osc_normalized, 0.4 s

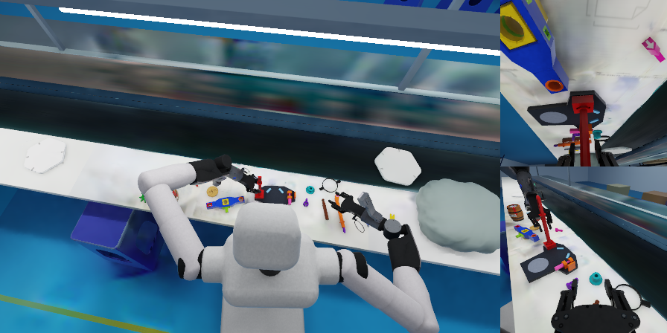R 337 -311 162, 63 70 -33, 75 -66 0, 45. L 408 35 110, -6 -65 -76, 100 -8 -1, 33. Camera -113 34 1297, 47 3 -88, 2 -100 -2

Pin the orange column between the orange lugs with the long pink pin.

[0.000, 0.000, 0.000, 0.000, 0.000, 0.000, -0.30, 0.001, 0.101, 0.111, 0.000, 0.005, 0.010, 0.04]
